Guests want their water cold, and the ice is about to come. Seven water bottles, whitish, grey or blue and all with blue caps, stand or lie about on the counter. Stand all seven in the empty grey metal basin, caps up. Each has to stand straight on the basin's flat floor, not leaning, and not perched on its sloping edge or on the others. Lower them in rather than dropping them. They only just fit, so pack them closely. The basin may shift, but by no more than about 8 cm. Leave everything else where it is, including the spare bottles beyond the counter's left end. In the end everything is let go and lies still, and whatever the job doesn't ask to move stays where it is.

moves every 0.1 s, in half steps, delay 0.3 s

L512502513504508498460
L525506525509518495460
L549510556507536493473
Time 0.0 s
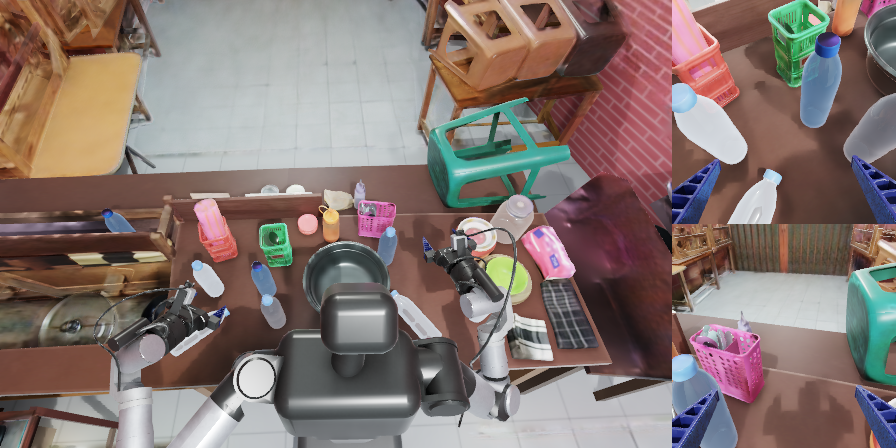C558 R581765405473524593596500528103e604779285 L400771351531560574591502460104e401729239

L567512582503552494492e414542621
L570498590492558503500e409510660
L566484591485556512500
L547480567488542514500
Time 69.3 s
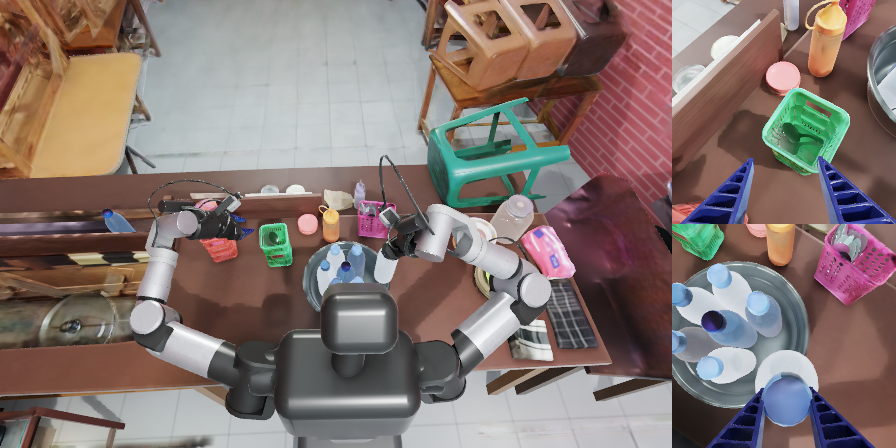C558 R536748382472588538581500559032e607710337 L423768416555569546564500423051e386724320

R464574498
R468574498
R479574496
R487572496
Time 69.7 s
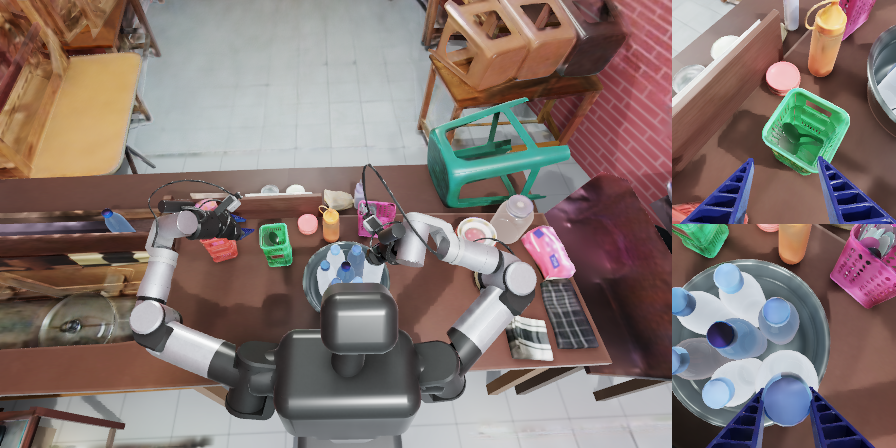C558 R526761383472589537581500559032e602714343 L423768416555569546564500423051e386724320

R498558496
R499544494
R500526498
R500518496
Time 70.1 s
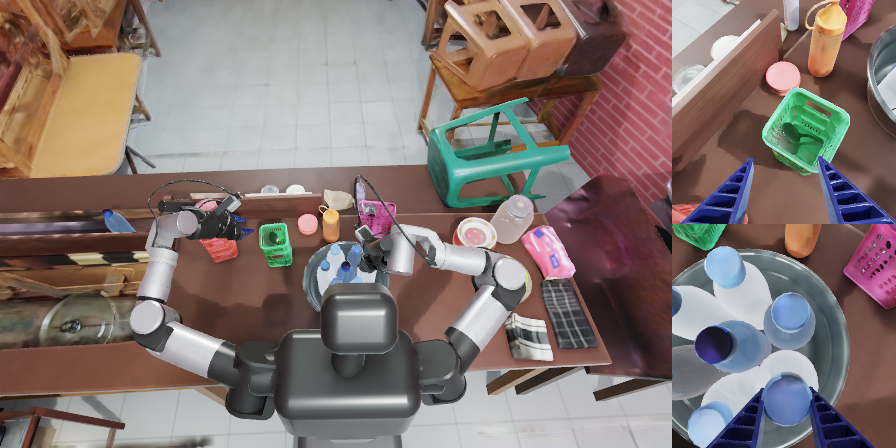C558 R522774383473589537580500560032e600720346 L423768416555569546564500423051e386724320

R500508498
R500506496
R500504496
R500504498
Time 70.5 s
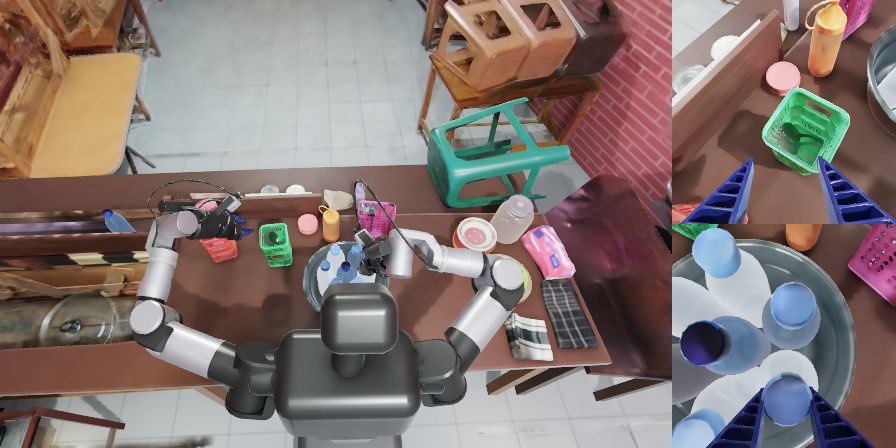C558 R522779383473589537580500560032e601722346 L423768416555569546564500423051e386724320

R502504498
R502504498
hold
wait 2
R500502500500500500520
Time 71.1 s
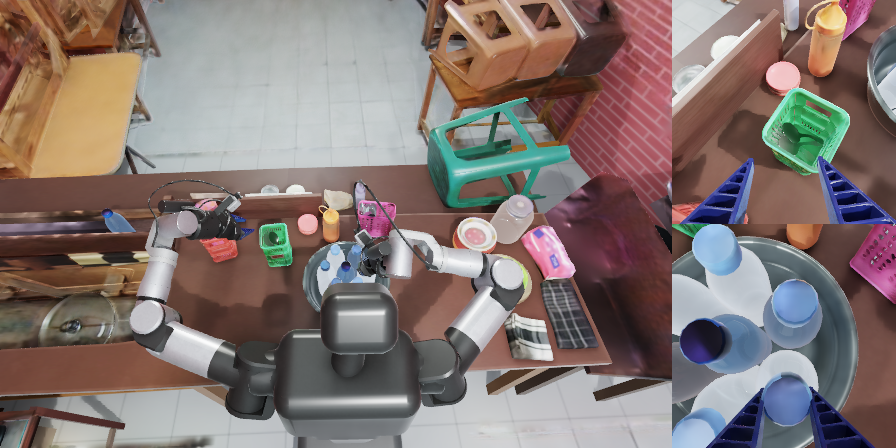C558 R522779383473589536580500560032e601722346 L423768416555569546564500423051e386724320

R500502500500500500520
R500502498498500498514
hold
hold
hold
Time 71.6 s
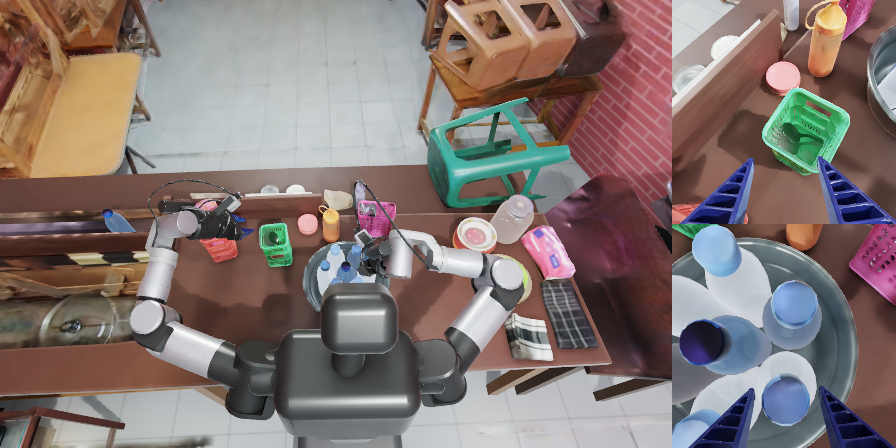C558 R522779383473589536580500560050e601722346 L423768416555569546564500423051e386724320

R505486495
R507470493
R524438497
R542418497
R559416505
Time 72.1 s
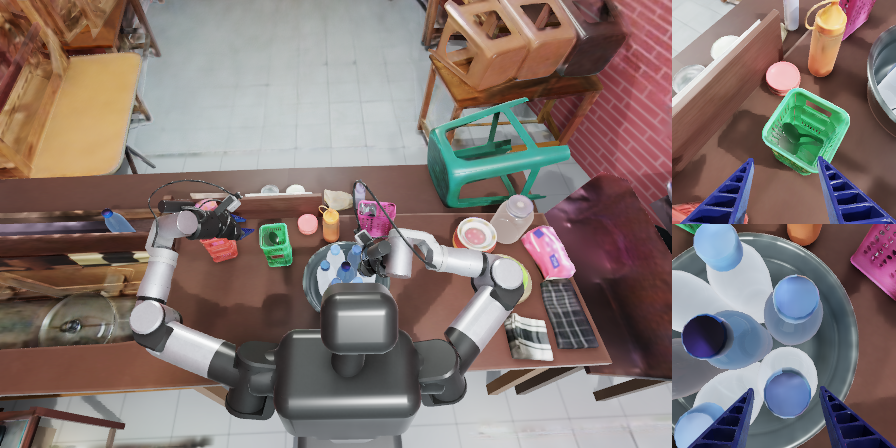C558 R522778382473590535580501560051e601721345 L423768416555569546564500423051e386724320

R569424506
R557446505
R537464506
R518484502
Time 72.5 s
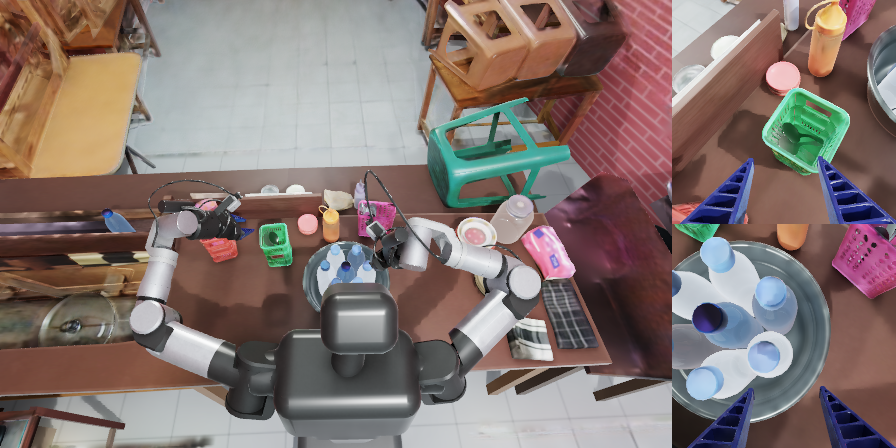C558 R532763381473590535580500560051e606714339 L423768416555569546564500423051e386724320

R506494503
hold
hold
hold
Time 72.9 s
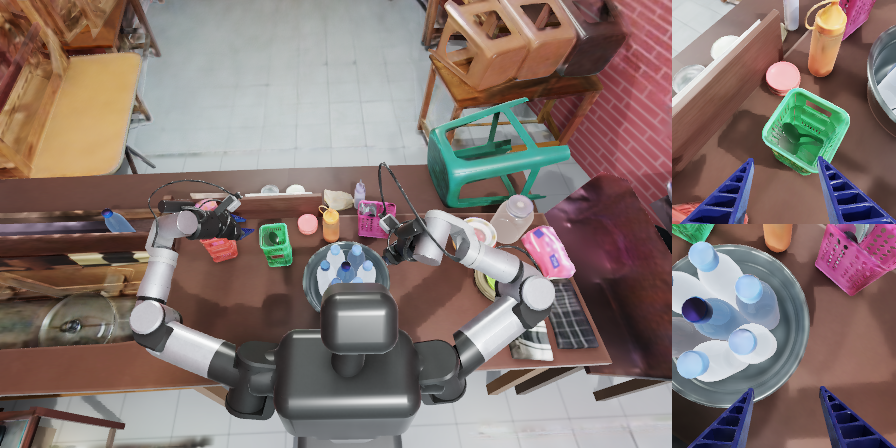C558 R539757382473589536580500560051e610711334 L423768416555569546564500423051e386724320

hold
hold
hold
hold
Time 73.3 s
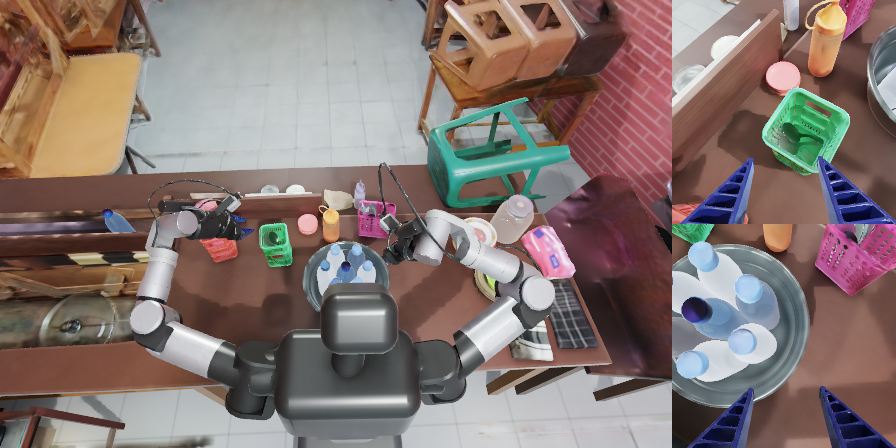C558 R539757382473590536580500560051e610711334 L423768416555569546564500423051e386724320

hold
hold
hold
hold
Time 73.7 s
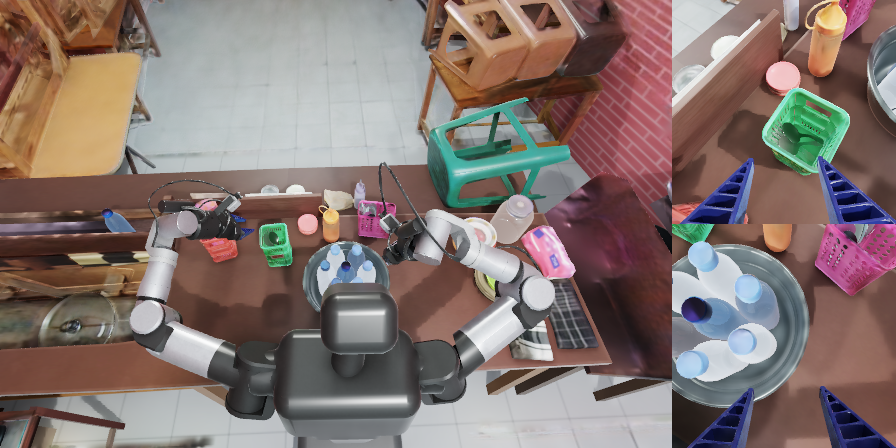C558 R539757382473590536580500560051e610711334 L423768416555569546564500423051e386724320

hold
hold
hold
hold
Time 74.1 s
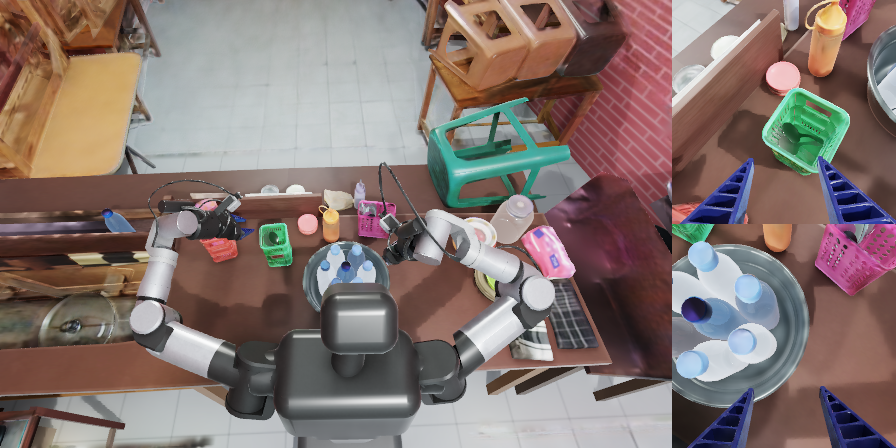C558 R539757382473590536580500560051e610711334 L423768416555569546564500423051e386724320

done
